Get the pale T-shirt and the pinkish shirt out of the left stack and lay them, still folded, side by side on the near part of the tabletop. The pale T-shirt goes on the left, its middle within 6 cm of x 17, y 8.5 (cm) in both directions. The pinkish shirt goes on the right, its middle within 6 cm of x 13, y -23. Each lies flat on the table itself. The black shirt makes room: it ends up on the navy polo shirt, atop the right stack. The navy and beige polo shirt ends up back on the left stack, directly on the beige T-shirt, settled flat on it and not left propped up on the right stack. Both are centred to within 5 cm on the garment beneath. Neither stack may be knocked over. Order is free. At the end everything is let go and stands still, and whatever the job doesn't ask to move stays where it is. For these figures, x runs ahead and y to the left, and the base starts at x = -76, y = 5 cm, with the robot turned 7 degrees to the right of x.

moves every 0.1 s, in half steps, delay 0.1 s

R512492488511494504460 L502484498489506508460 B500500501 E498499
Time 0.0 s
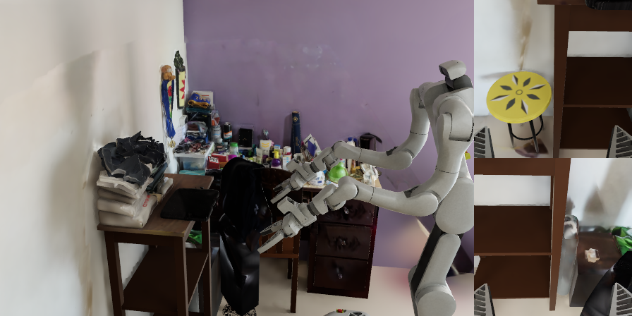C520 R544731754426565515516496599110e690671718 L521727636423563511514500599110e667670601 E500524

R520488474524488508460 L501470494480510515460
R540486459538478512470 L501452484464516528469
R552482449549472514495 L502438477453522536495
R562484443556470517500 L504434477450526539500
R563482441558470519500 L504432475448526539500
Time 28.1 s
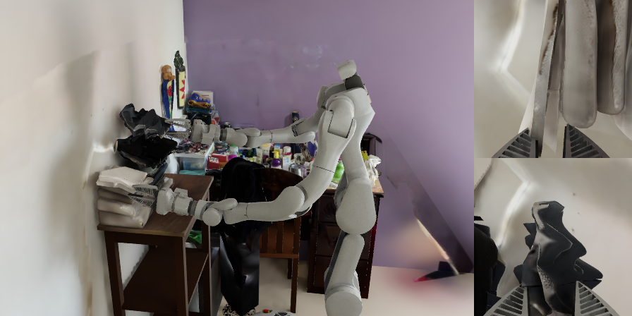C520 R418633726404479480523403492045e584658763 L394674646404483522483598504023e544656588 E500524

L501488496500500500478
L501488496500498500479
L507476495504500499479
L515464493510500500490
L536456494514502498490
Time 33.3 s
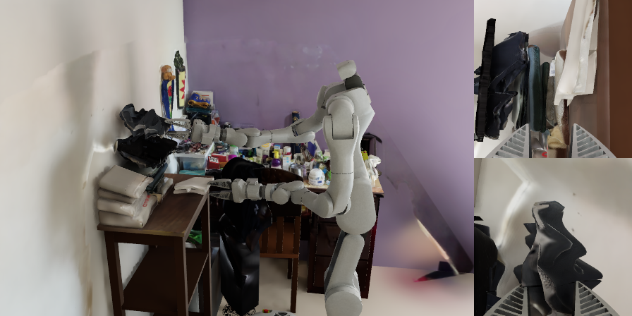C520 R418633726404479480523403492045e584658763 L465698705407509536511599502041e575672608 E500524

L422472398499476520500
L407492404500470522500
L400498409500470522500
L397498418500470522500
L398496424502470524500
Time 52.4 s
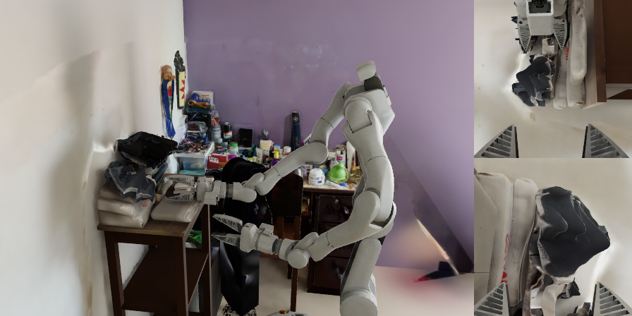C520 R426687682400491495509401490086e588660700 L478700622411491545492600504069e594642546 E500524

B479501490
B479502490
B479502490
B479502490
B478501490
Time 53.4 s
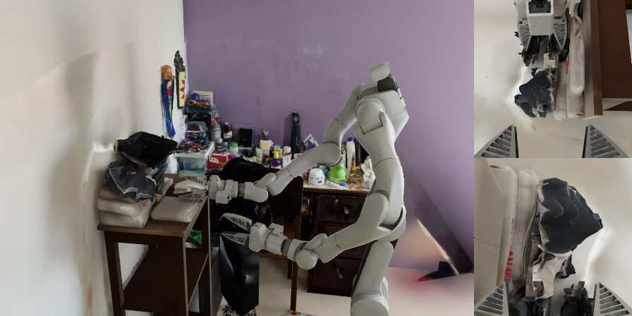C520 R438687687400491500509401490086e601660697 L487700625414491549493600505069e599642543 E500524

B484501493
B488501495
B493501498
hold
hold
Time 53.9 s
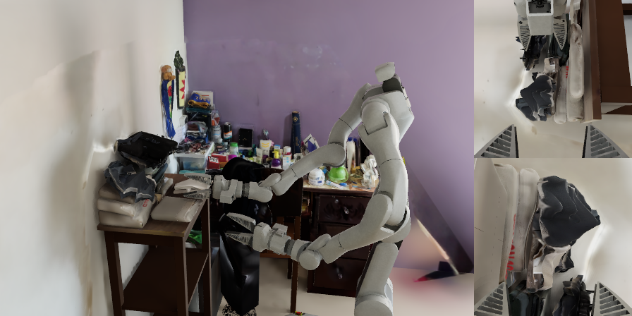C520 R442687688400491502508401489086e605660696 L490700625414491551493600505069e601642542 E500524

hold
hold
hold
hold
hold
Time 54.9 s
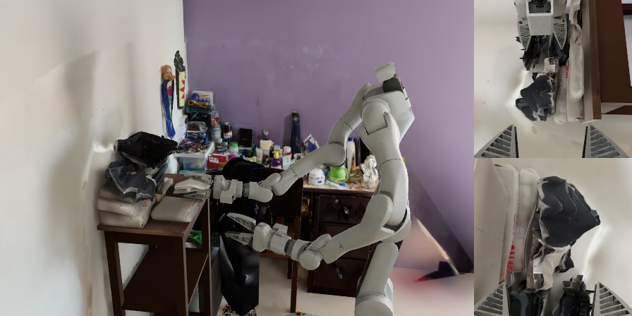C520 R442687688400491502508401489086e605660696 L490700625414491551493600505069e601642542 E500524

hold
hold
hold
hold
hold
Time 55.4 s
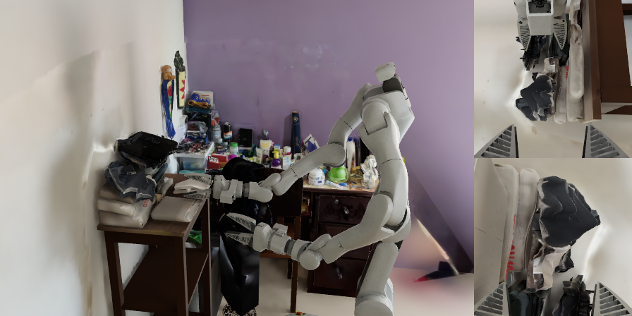C520 R442687688400491502508401489086e605660696 L490700625414491551493600505069e601642542 E500524

done
